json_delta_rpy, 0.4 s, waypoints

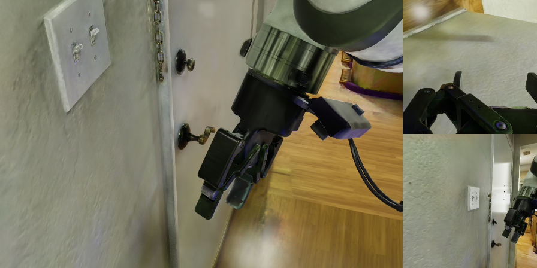R 487 73 352, 20 50 -84, 15 83 53, 79. Camera 340 442 770, 33 -72 -61, -91 -42 0

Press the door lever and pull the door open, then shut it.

{"arm": {"position": {"x": 44.3, "y": -90.6, "z": -64.9}, "rotation": {"roll": 21.2, "pitch": -3.4, "yaw": -17.3}, "grip": 0.87}}
